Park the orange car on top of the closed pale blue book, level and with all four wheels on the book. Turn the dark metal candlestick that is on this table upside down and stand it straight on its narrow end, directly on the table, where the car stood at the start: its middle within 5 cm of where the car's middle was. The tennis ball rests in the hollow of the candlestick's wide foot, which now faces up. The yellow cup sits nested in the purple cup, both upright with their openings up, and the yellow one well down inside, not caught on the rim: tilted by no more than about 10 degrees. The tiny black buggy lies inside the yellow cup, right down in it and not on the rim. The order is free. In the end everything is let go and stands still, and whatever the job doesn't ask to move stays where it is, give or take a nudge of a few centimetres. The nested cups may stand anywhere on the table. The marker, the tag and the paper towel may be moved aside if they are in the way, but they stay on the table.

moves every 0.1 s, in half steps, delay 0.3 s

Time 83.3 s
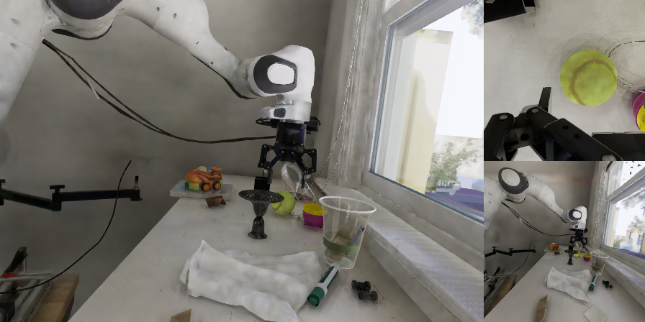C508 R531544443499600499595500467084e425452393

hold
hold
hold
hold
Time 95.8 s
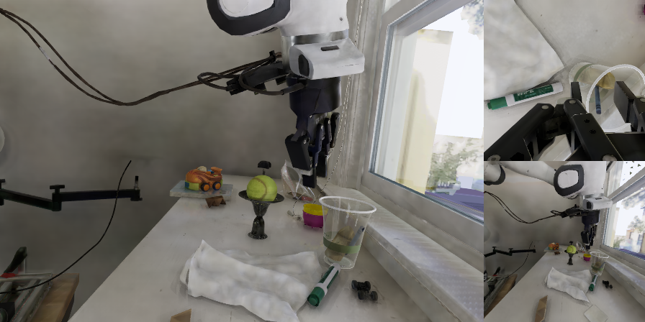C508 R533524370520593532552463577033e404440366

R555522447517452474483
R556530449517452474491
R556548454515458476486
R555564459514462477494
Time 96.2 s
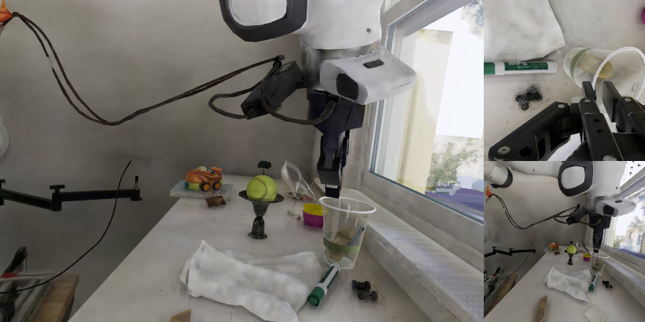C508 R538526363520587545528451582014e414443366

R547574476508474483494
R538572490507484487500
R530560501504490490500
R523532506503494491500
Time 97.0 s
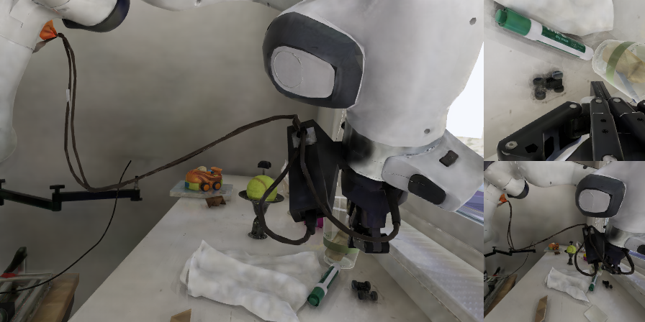C508 R545544357515581556503443582000e431452366

R517520497501502490500
R517520497501504490500
R517520497501504490500
R514520497501504490500
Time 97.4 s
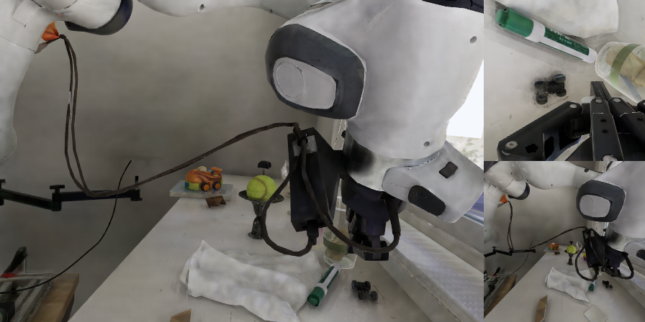C508 R545546357515581557503442582000e432453366

R513514496501504490500
R511510497501504490500
R510504496501504490500
R510502496503504491500
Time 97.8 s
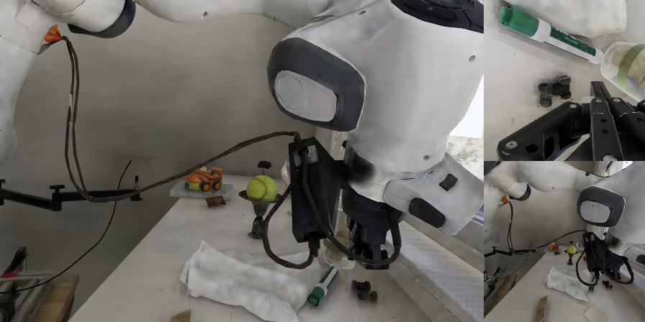C508 R546549357515581557502442582000e433454366

R510500496503504491500
R508500497503504491500
R506502497501502493500
hold
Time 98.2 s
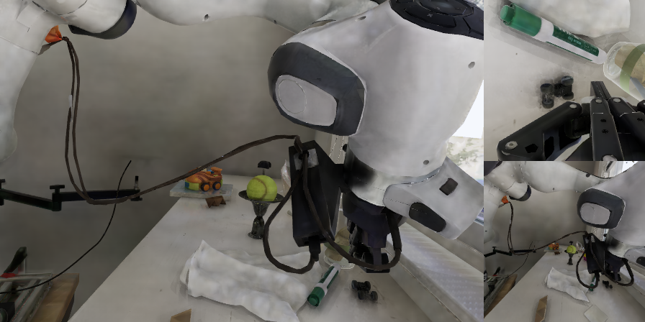C508 R546549357515581557502442582000e434454366

hold
R499496501
R499494501
R499494501
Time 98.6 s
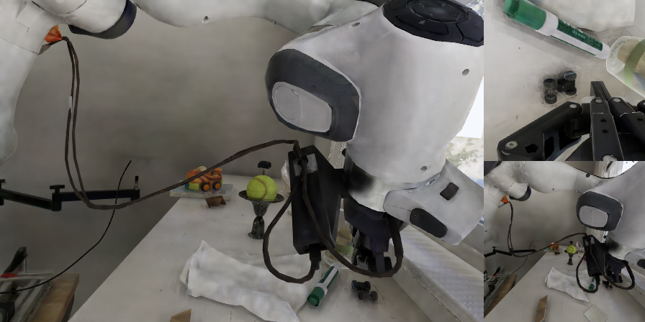C508 R547550357518580557501442581000e434454366

R499494501
R499496501
R497496500
hold
hold
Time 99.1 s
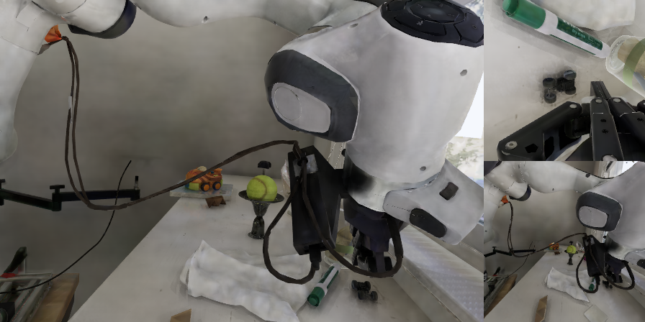C508 R548550357519580557501442581000e434454366

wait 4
R501514510499500504500
R506528520499498507500
R509542525499496510500
R516554527499496513500
R516546515497498511500
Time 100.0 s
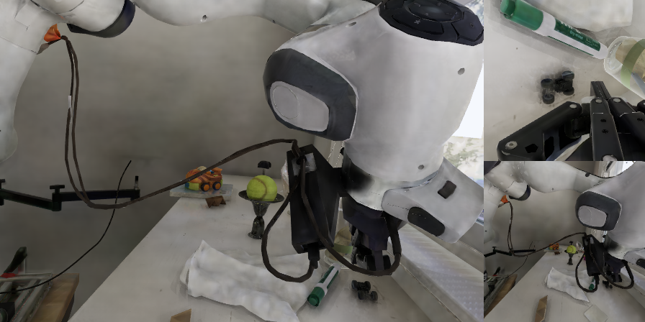C508 R547550358519580558501441581000e434454366

R517534506497500509500
R518518496496502507500
R518508493497502506500
R517506480494510506500
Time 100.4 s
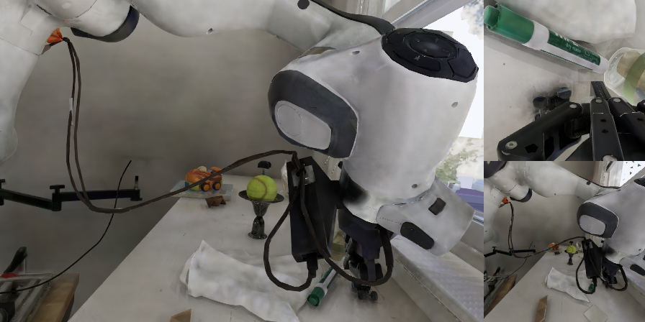C508 R547556362514580559500441580000e435456366

R517506466493520507500
R512510453489532509500
R507510448485540510500
R497510449483546511500
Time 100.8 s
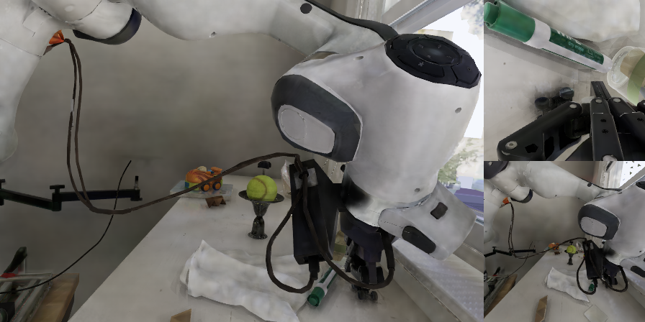C508 R548556362515580558503441581000e436456367

R486506455483550511500
R474506458482544513500
R463506458482538516500
R456506456482524516500
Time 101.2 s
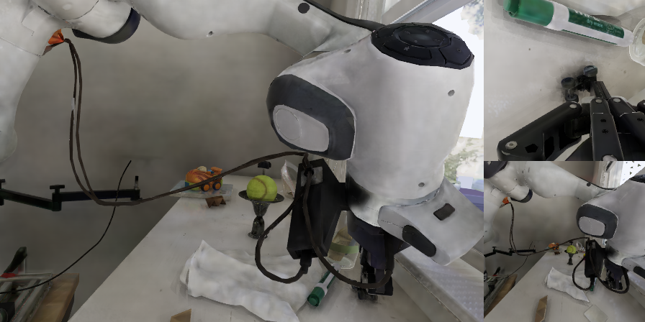C508 R551556353525584548524446581000e435455367

R453506456482514516500
R453504456483506517500
R456502456483502514500
R466500472487502513500
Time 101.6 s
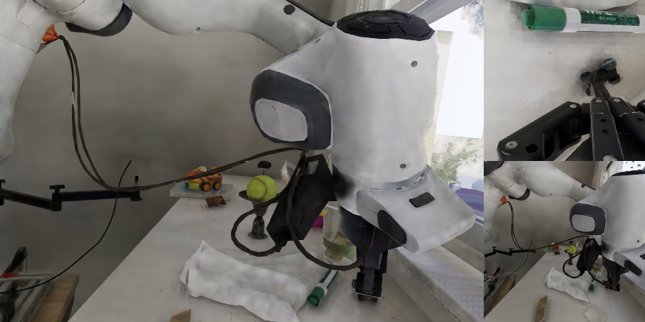C508 R548557347526589538538454580000e432452368

R474498486492500509500
R477478494489488511500
R476460493485474516500
R479450490482462516514
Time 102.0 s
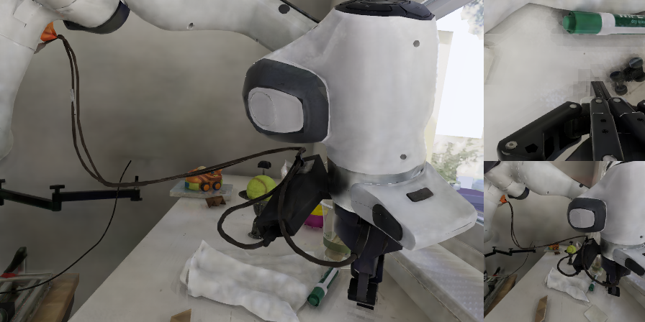C508 R545557341523592533541461582000e430452368

R486446486480456514506
R489462486480450509508
R490480485482448504500
R490494485483446503507
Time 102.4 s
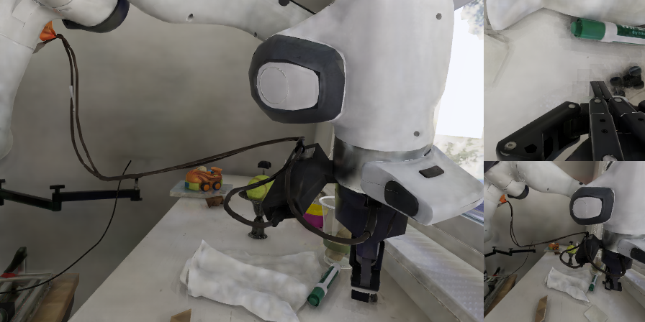C508 R542552341513595529530469590011e430451368

R491502486484446502500
R493506487484444502507
R496506487484444502500
R497506486484444502507
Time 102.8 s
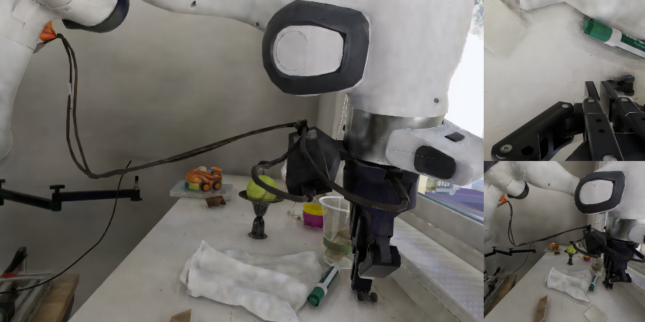C508 R541549339507597524507475597014e430451368

R498506484486444500500
R498504484486444500507
R497504483486444500500
R497504483486446500507
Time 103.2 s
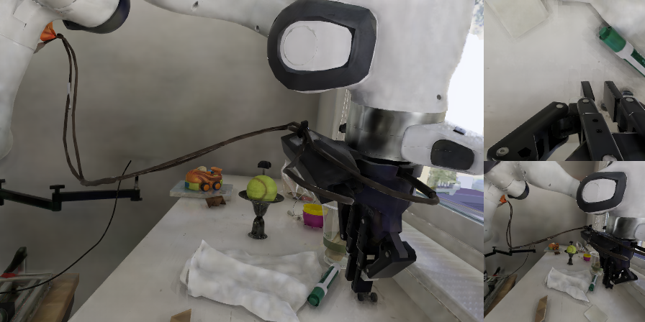C508 R540549339504598520483481597019e430452369

R497502483486446500500
R497502483486446500507
R498502482484444499500
R500500483484444499507
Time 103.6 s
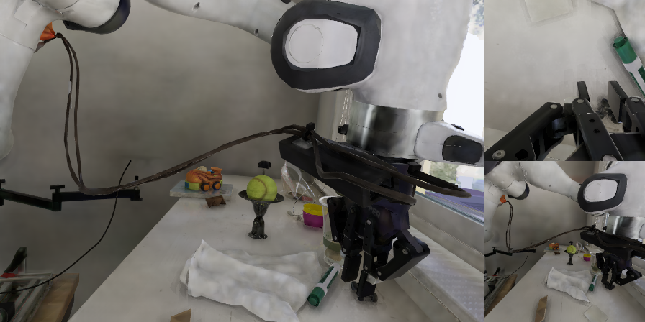C508 R540550338502599516458487590027e431452369

R500500483486444497500
R500498483486446497507
R498496484486446494500
R497496486486446494507
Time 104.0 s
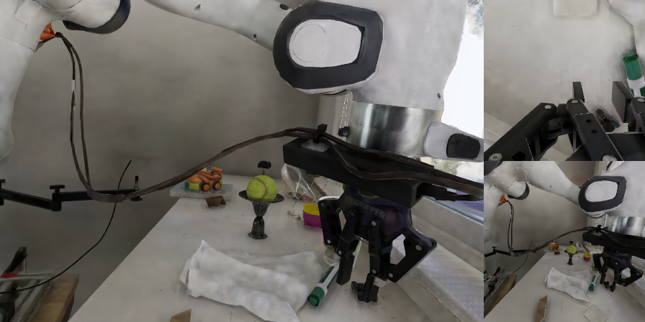C508 R539550337499600509433493574036e431452369

R493496487487446496500
R490498490490460499500
R489498492493476499500
R490498493496486499500
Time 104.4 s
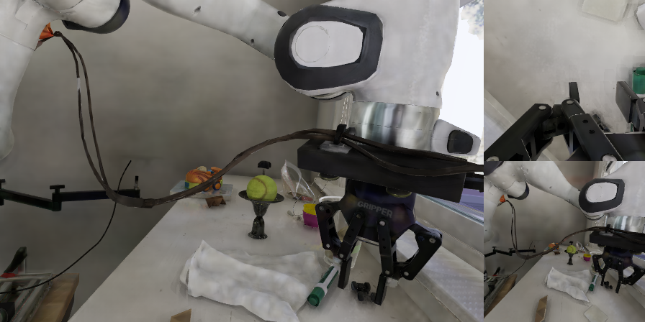C508 R540550335500600504418498557042e431452369

R490498493496492499500
R490498493497494500500
R490498493497494500500
R491498494
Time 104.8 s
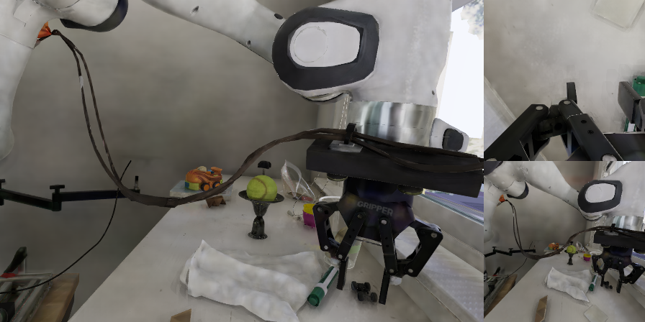C508 R540550335500600502412500547044e430451369

R494498497
hold
hold
hold
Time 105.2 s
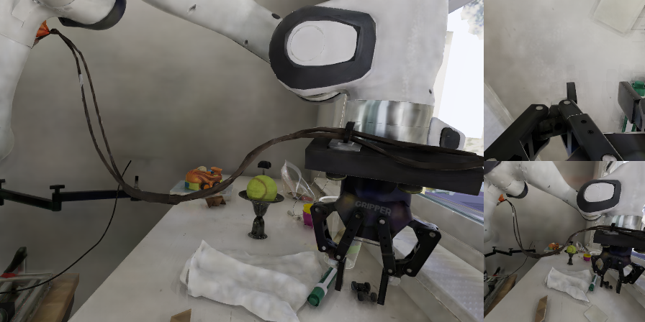C508 R539550334500600500411500545044e429451369

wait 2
R504500507507514501495
R509500514514528506495
R511498523523540508491
R516498530528548511500
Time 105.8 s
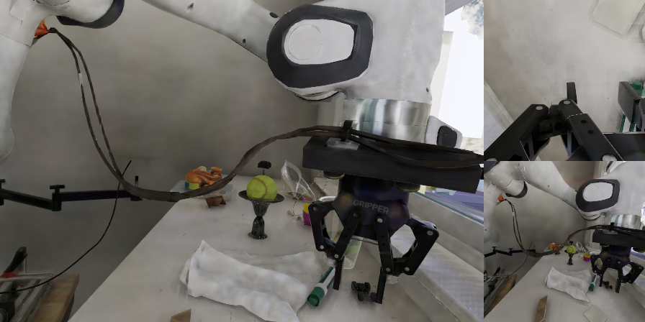C508 R539550334500600500411500545043e429450368

R524498532528550511492
R529500534528552514500
R530502535528552514491
R531504537528550514495
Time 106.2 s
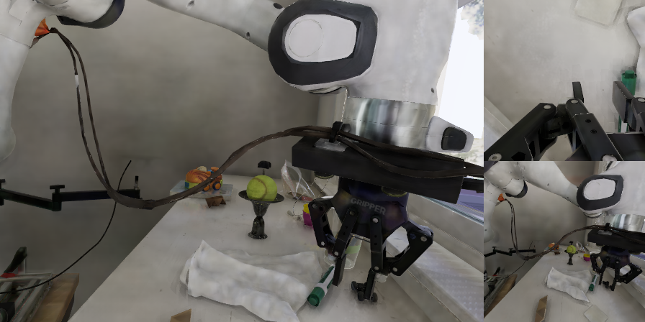C508 R538549337499599511421492561034e429451367

R531502534528550514491
R530502535528550514500
R530500535530550515492
R531500537530550515500
